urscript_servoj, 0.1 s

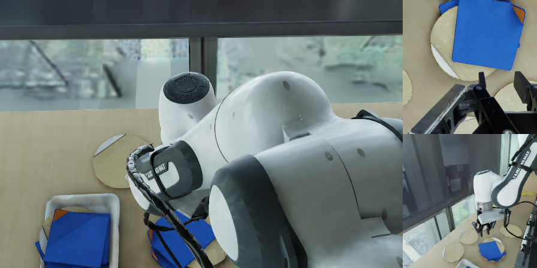R joints 14 40 6 -114 -9 153 60, 551 210 99, -2 1 -100, 55 83 0, 40. Camera -10 190 1211, 53 0 -85, -1 -100 0
servoj([0.2436, 0.6966, 0.1042, -1.9937, -0.1510, 2.6784, 1.0429])
rq_move(140)

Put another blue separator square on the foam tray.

servoj([0.2511, 0.6748, 0.1346, -2.0337, -0.2374, 2.7101, 0.9010])
